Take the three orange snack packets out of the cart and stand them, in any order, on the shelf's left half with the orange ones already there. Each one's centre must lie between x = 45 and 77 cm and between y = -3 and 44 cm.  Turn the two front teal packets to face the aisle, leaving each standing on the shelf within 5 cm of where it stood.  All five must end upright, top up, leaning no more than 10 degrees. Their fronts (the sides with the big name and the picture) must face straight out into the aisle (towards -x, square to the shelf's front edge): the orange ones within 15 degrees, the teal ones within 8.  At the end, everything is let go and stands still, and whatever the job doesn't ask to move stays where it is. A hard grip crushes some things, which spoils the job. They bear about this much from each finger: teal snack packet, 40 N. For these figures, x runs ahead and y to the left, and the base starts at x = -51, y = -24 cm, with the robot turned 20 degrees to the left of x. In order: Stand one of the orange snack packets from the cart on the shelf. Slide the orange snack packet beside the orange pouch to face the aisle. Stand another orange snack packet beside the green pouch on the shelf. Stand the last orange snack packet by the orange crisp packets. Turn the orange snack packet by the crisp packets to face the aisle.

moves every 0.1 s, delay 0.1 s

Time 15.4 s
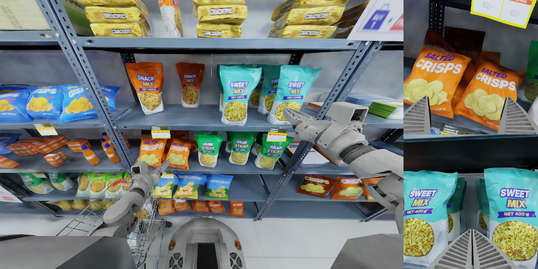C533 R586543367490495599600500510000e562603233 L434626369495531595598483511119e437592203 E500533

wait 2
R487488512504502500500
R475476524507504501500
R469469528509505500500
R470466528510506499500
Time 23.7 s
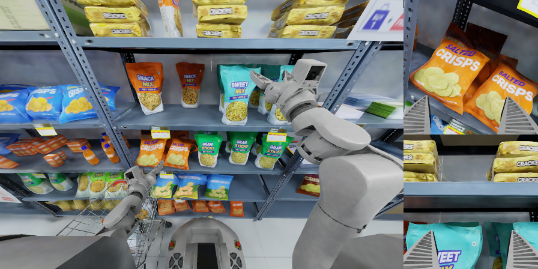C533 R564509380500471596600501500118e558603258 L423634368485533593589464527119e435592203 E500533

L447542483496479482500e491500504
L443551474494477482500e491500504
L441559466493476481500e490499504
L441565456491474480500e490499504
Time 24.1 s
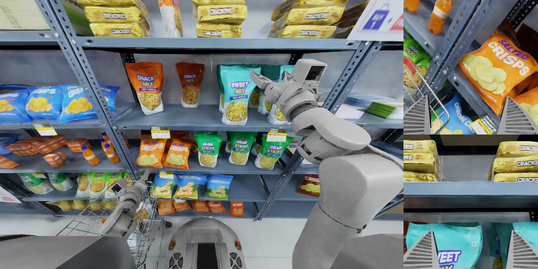C533 R564509380500471596600501500118e558603258 L402653359468545584564445554119e431592204 E500533

L445570447490473480500e490499504
L452571439489473481500e490499504
L460571432487473482500e491499505
L469566430487474482500e491499505
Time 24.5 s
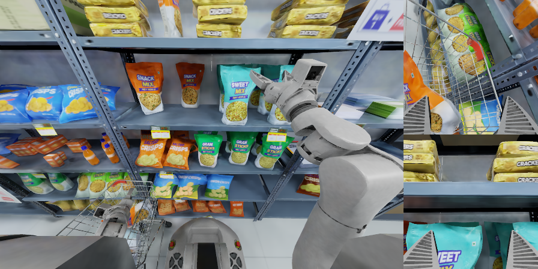C533 R563509380500471596600501500118e558603258 L383682336457567561521442579119e427592206 E500533

L479560431488476483500e492499504
L487552435488478485500e493499504
L495543442489481487500e494500504
L499532453492484489500e495499503
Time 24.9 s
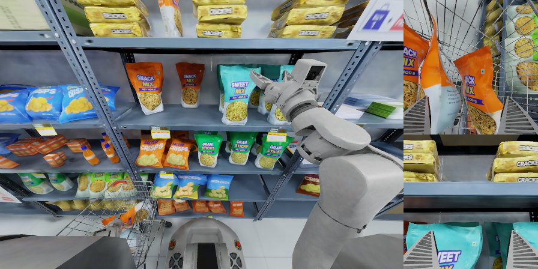C533 R563509380500471596600501500118e558603258 L377705309459585533481456588119e425591207 E500533

L500523464494488492500e496499501
L500513478496493495500e497499501
L499505491498497498500e499500500
L499501498
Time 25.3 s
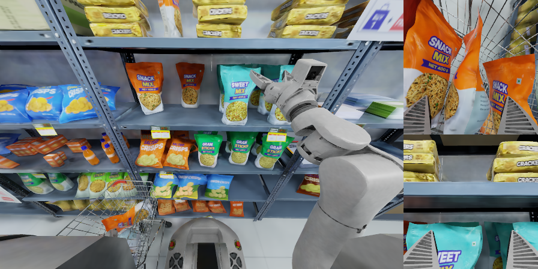C533 R563509380500471596600501500118e558603258 L377713297465591522465465587119e423591208 E500533

hold
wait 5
L493513501500500500488
L486526503501500501488
L489522506
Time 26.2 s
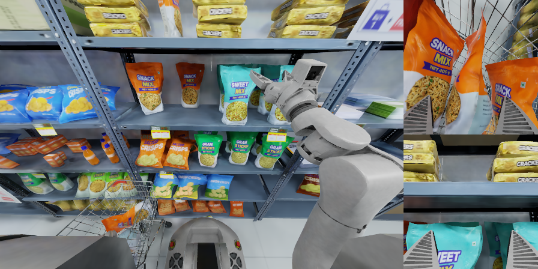C533 R563509380500471596600501500118e558603258 L375717296464591521464466587109e423592210 E500533

L491524509
L489529511
L491526511
L491526512
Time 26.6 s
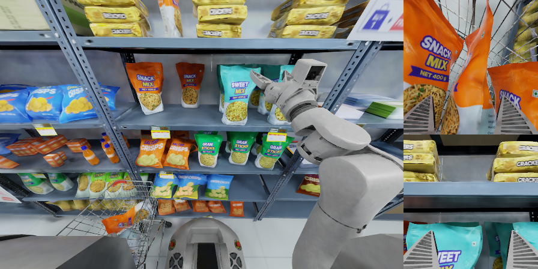C533 R563509380500471596600501500118e558603258 L370728297463591521464465587106e421595218 E500533

L490530513
L495520510
L500506508500501499460
L503501505500501499460
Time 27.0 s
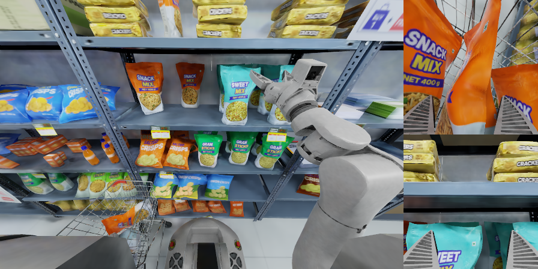C533 R563509380500471596600501500118e558603258 L366736300463590521464465586097e419596228 E500533

L505502501500500499460
L505502500500500499460
L505502500500500499460
L505502500500501499460
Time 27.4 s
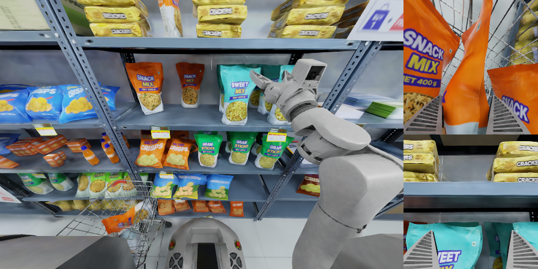C533 R563509380500471596600501500118e558603258 L365736301463590521464465586077e419596228 E500533

L505502500500501499460
L505483500
L506464499
L504448498
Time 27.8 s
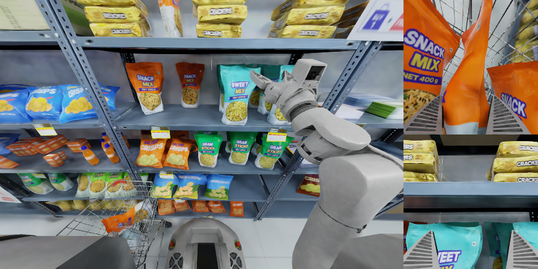C533 R563509380500471596600501500118e558603258 L367732301464591521464466587077e419595225 E500533

L505443494
L506440495502500500490
L505440497
L507440500504501502490
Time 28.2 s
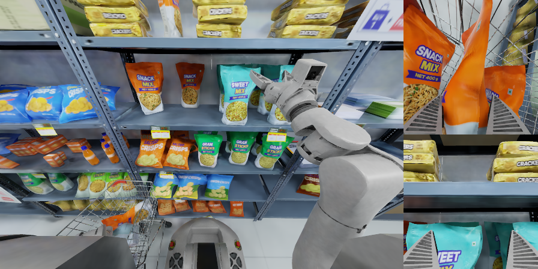C533 R563509380500471596600501500118e558603258 L369709300464591522464465586077e419590210 E500533

L509440504506502503490
L509441505508502503490e495477469
L509441507509503503490e494476471
L511441509510503504490
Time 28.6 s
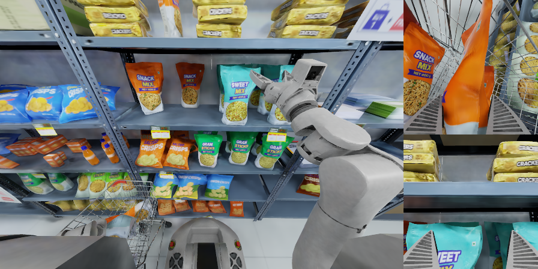C533 R563509380500471596600501500118e558603258 L372685303462587531467456583077e420583198 E500533

L511440511510503504490
L510440511510503505490
L509440511510504507490
L509441512509506509490e495478483
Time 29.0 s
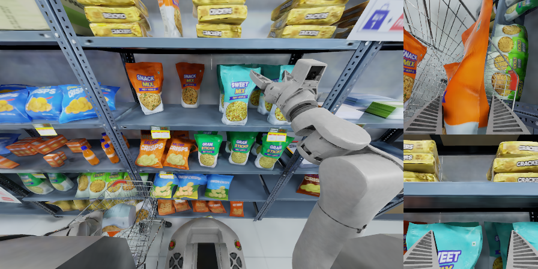C533 R563509380500471596600501500118e558603258 L377662307458580544473443578076e421576188 E500533

L511441514507507510490e491479487
L511442518506509513490
L513443521506510515490
L515446523506511516490
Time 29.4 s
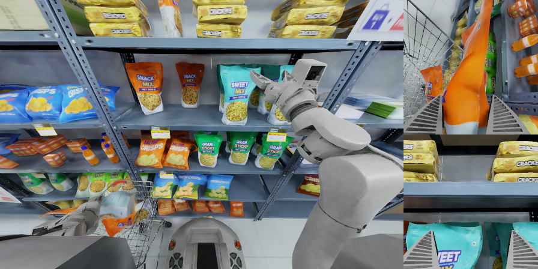C533 R563509380500471596600501500118e558603258 L380639313451568555491433574076e419569184 E500533

L515447525506511516490
L516449524505512516490
L518449524504513517490
L520450523504513517490e498497499
